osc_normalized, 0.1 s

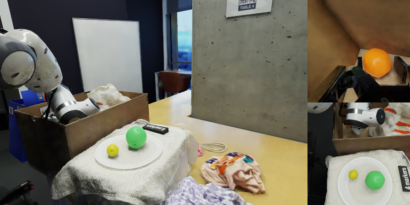R 534 432 33, -46 57 -68, 89 33 -32, 55. Camera 173 -404 481, 81 52 -27, 53 -85 -4

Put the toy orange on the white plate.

[-0.005, 0.006, 0.005, -0.007, -0.005, -0.003, -0.23]
